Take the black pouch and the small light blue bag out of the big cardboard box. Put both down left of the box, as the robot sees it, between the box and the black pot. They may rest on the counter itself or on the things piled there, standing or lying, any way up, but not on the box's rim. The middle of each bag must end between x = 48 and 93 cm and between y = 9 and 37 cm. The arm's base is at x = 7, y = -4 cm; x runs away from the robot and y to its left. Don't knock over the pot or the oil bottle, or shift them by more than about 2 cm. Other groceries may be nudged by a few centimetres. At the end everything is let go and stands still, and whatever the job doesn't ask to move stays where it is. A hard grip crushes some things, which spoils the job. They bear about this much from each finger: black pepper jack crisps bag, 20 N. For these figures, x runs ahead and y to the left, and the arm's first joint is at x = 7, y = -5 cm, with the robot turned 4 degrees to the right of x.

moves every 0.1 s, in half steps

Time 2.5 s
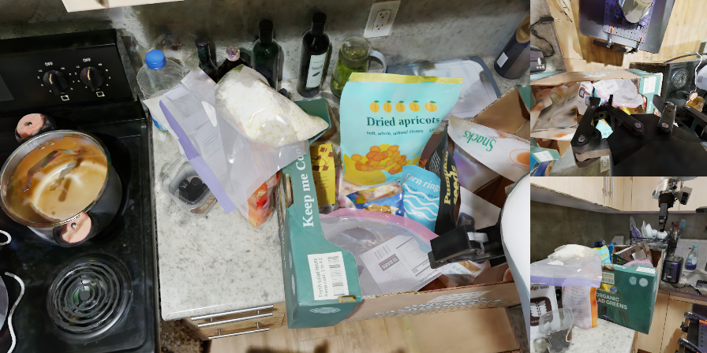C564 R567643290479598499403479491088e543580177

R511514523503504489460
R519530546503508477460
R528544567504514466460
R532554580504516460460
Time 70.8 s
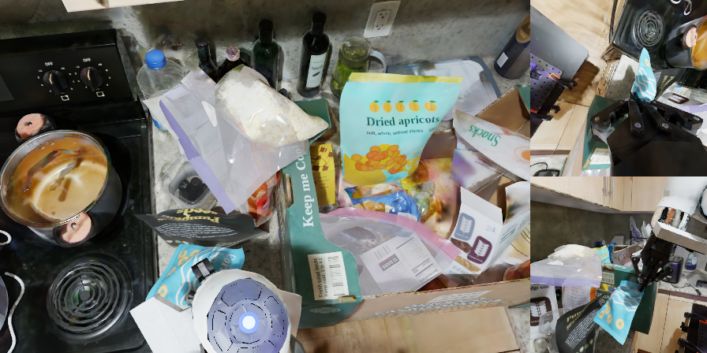C564 R483681285482596523447471580005e536584164

R494596494
R494606494
R499590493
R501592499497500503496
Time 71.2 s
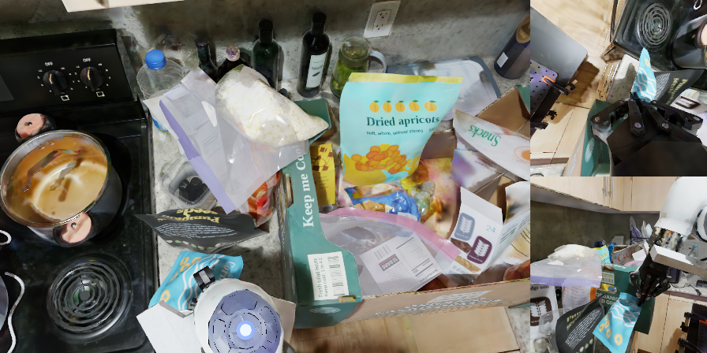C564 R482692285482596523448471580005e534582171

R500594506500498503496
R500596508
R501604516498496504496
R502606523500494506496
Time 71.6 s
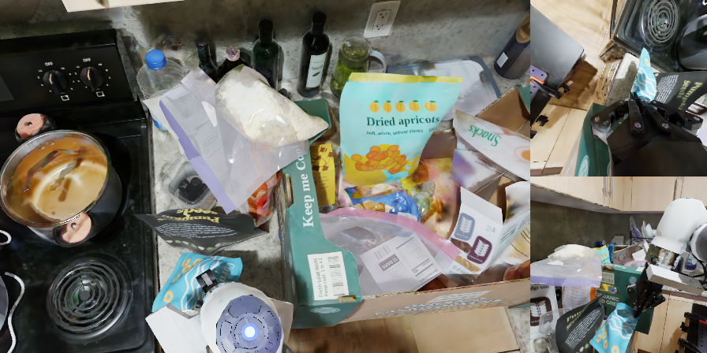C564 R481704287480595525447468579005e532580183

R505598526500494506496
R508598528498494504496
R508592528498496504496
R504582530498496504496
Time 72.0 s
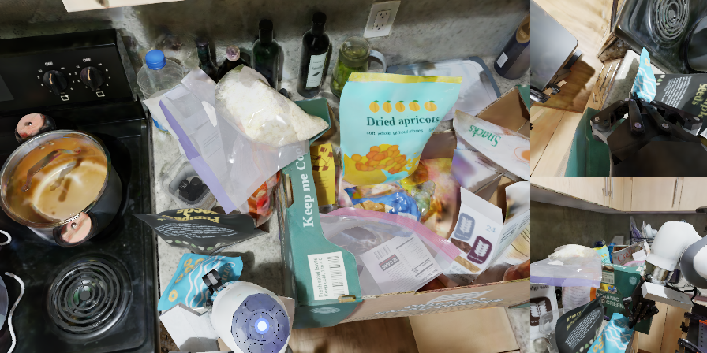C564 R482716291477594525445466576005e529579199

R502566526
R502556523
R504546518
R505540514
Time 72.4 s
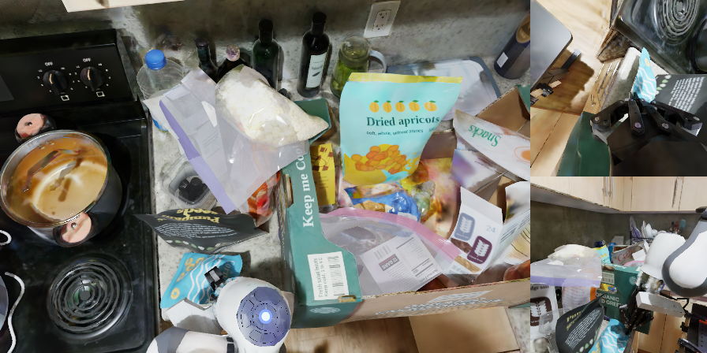C564 R481723294476594524444466576005e526581211

R505534511
R505532509
R504528507
R506528506
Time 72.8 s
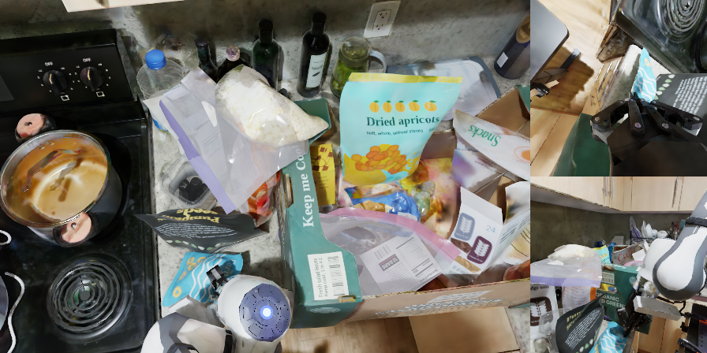C564 R482727295476594524444466576005e525582216

R504528504
R503522503
R503516500
R504510499
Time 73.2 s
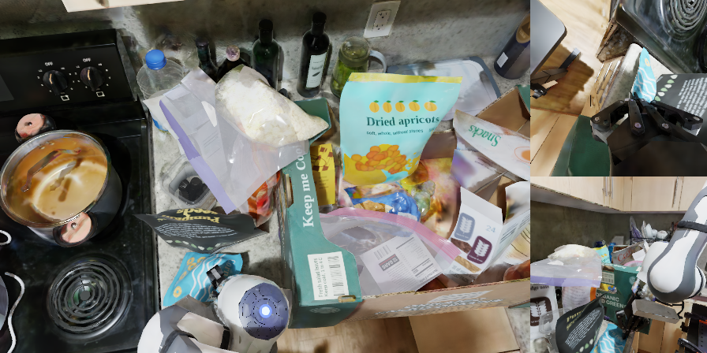C564 R481729296476594524444467576005e523584219

R507506499
R507504499
R507504499
R507504499
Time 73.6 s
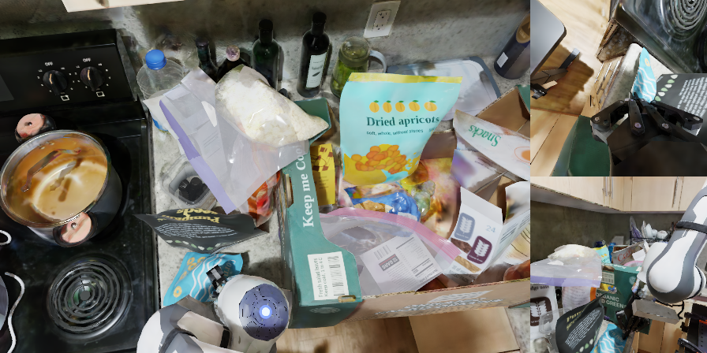C564 R481730296476594524444466576005e523584219

R507504499
R504504499
hold
hold
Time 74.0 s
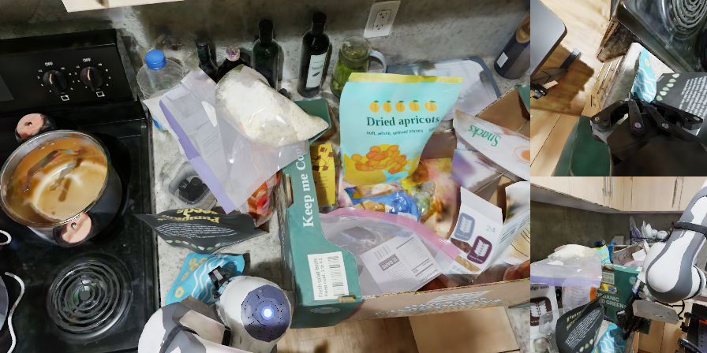C564 R482730296476594524445467576005e523584220

hold
hold
hold
R499498501501500501540
R499498501501500501540
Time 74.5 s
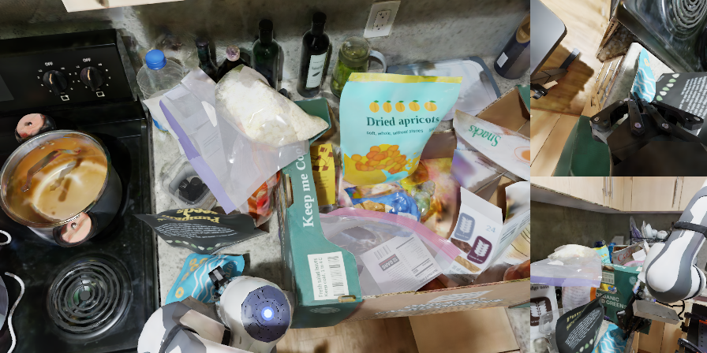C564 R482730296476594524445466576011e523584220

R499500501500498500540
R501500501500498500540
R501502499500500500540
R501502499500500500531
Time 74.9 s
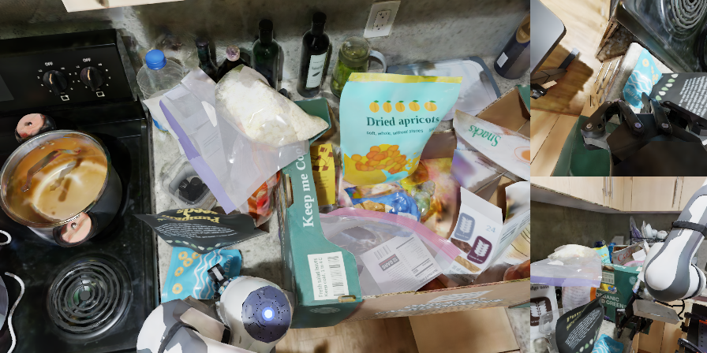C564 R482730296476594525445466576050e523584220

R501502499500500500521
R501500499500500500511
hold
hold
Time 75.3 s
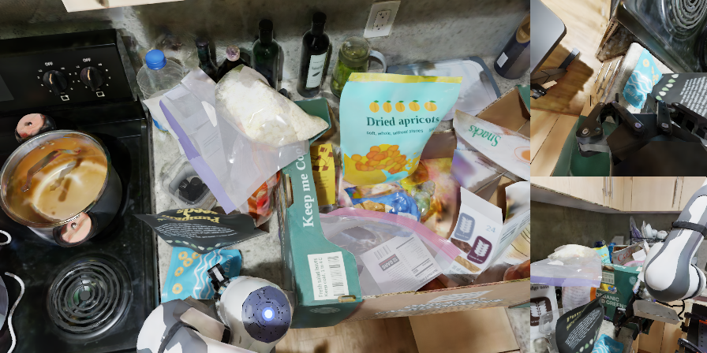C564 R482730296476594524444466576066e523584220

hold
hold
hold
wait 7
R507476496496500496500
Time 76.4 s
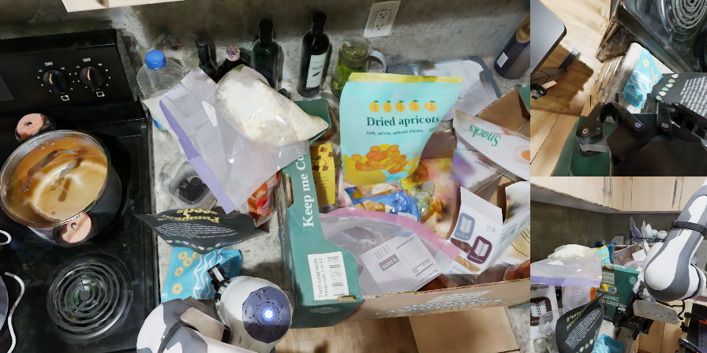C564 R482730296476594525444466576066e524584219

R513452488490500490500
R516426479488498487500e547468399
R516404462483498486500e555464370
R517372448485494484500e561464336
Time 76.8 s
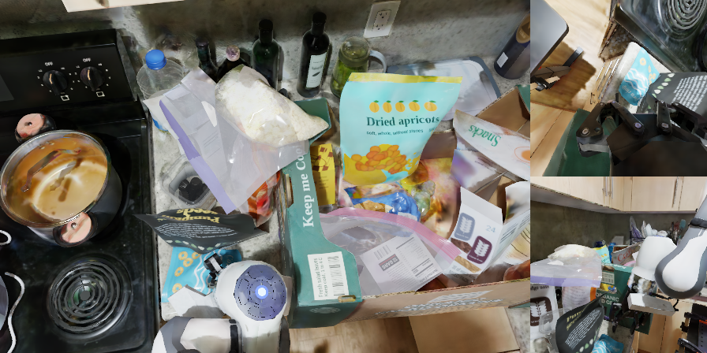C564 R482724298479596520440471575066e527582213

R518350444489492486500
R520340445492490486500
R518340447495488486500
R517342451493486484500
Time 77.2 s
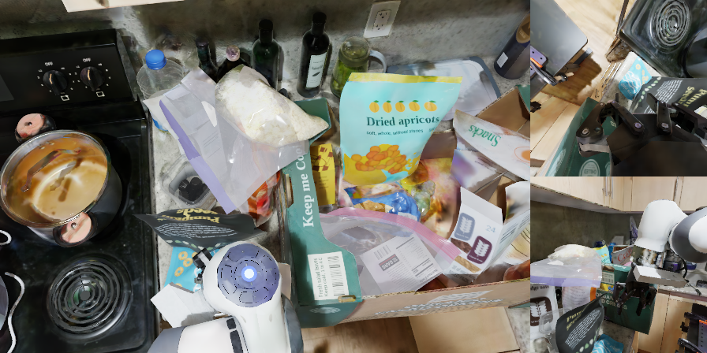C564 R482701293482597515433477571066e534579192

R516346456493486484500
R518348461493486484500
R519350465493486484500
R519396474493490487500
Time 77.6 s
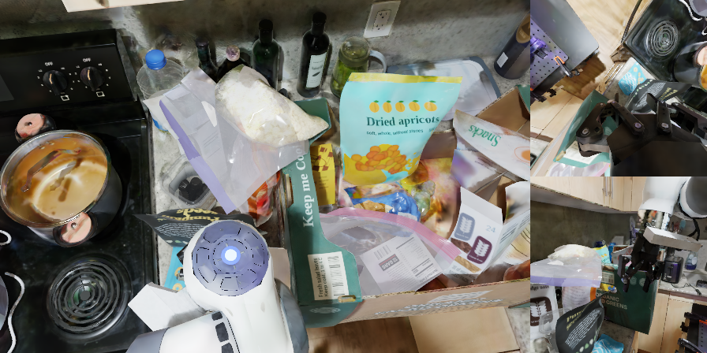C564 R482679288486598511427482566066e538580177

R517440481496494490500
R519480488496496493500
R519500490495498491500
R519504490495498491500
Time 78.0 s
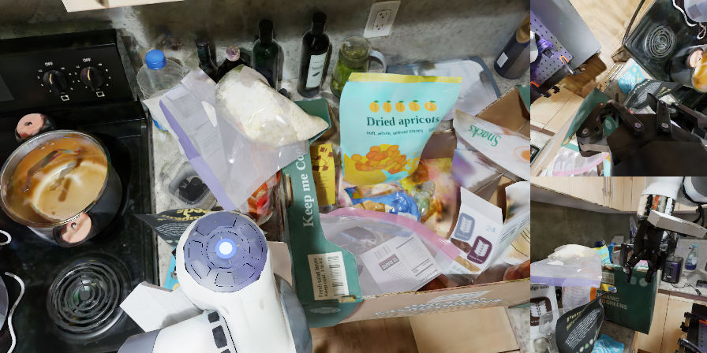C564 R482674287487599511426483565066e539581174

R516502490496498493500
R510500493
R503498494
hold
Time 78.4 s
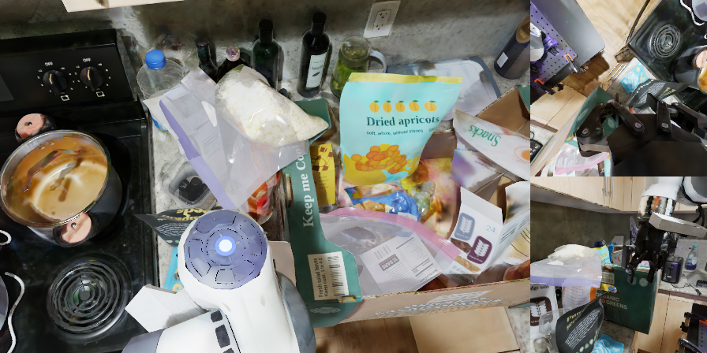C564 R484674286489599509424486564066e540581174

hold
hold
hold
hold
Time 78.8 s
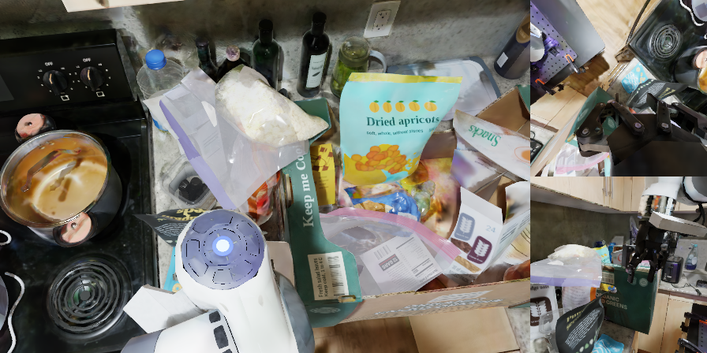C564 R484674286489599509424486564066e540581174

hold
hold
hold
hold
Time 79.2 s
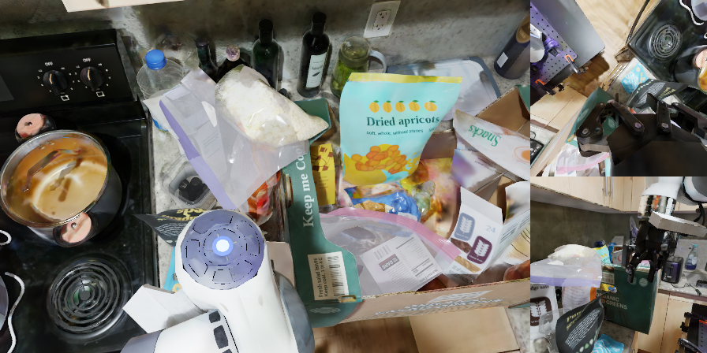C564 R484674286489599509425486564066e540581174

hold
hold
hold
hold
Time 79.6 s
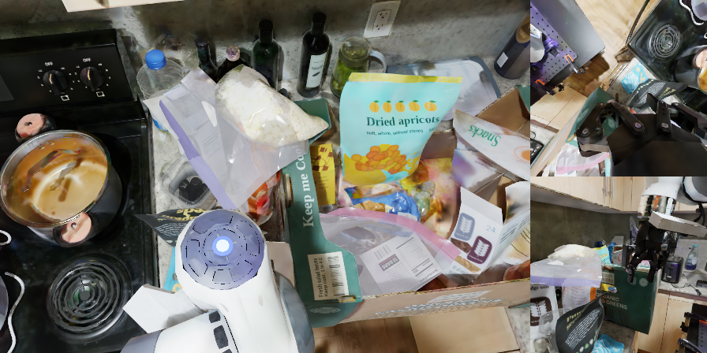C564 R484674286489599509425486564066e540581174

hold
hold
hold
hold
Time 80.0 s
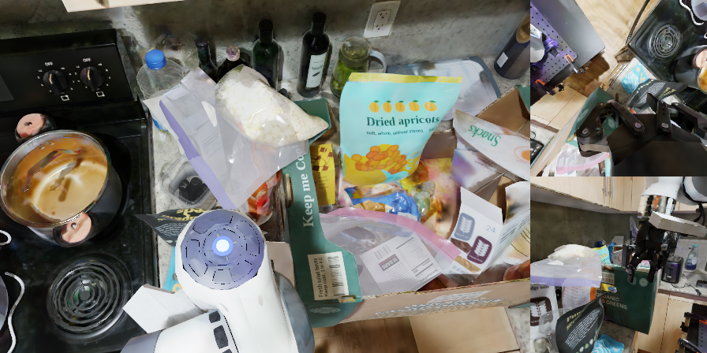C564 R484674286489599509425486564066e540581174

hold
hold
hold
hold
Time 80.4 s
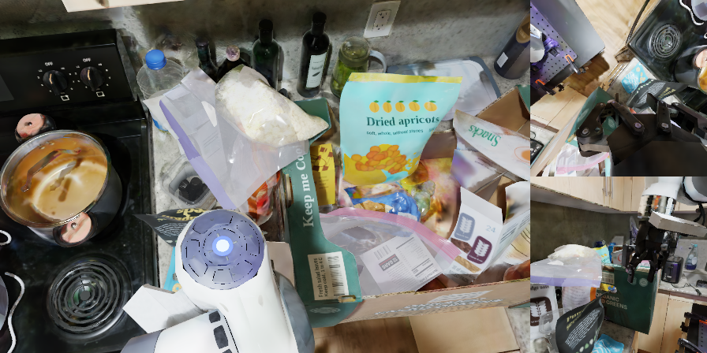C564 R484674286489599509425486564066e540581174

done
